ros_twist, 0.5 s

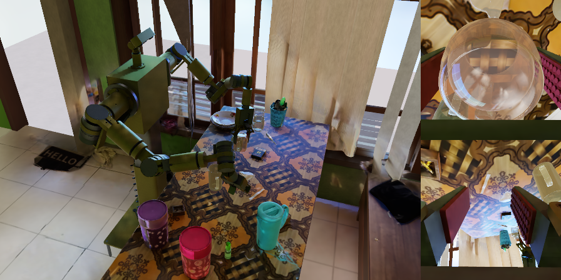R 612 -275 250, 0 62 -78, -98 15 12, 42. L 492 182 167, -1 -23 -97, -66 -73 18, 72. Camera 909 -1476 1345, -28 78 -56, 94 34 0

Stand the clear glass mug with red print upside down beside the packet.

right_twist: {linear: {x: 0.012, y: -0.232, z: -0.113}, angular: {x: -0.84, y: 0.00, z: 0.00}}
right_gripper: {position: 0.046}
left_twist: {linear: {x: -0.024, y: 0.031, z: -0.124}, angular: {x: 0.39, y: -0.01, z: 0.02}}
left_gripper: {position: 0.061}
